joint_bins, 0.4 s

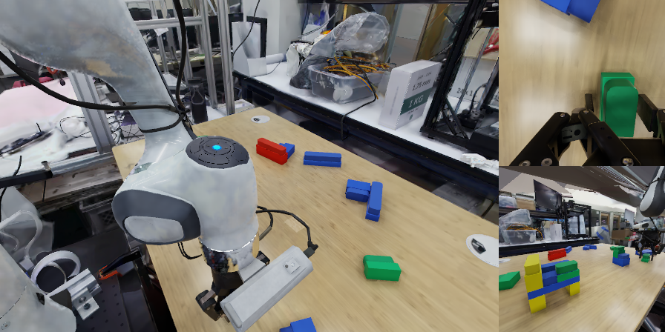R joints -12 9 -8 -162 16 171 -132, 329 -146 21, 0 0 -100, -100 -9 0, 51. Camera 224 -384 508, 44 71 -56, 83 -55 -5

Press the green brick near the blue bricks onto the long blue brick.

128 128 128 128 128 128 128 136
